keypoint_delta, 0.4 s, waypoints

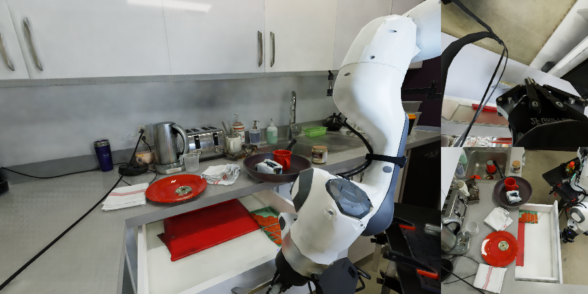R 96 475 370, -28 92 28, -69 1 -73, 0. Camera 381, -2 25 97, 100 7 0

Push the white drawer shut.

R458507596488489516487489517
